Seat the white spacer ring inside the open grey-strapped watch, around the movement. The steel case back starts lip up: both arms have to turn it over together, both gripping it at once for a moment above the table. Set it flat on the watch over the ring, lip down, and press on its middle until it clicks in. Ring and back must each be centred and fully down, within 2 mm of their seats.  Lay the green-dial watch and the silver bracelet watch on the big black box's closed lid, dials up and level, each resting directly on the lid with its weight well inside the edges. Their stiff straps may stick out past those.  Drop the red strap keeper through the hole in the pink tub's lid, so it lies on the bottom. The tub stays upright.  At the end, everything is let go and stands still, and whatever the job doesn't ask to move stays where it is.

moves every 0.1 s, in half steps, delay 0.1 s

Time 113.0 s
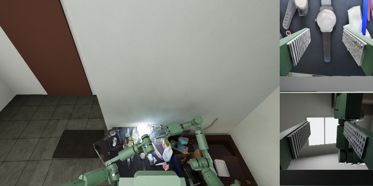C545 R534744375404511474526500404057e624751326 L514804355500600500600500509055e455746319

hold
hold
hold
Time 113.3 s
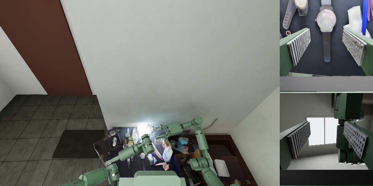C545 R534744375404511474526500404057e624751326 L514804355500600500600500509055e455746319

done
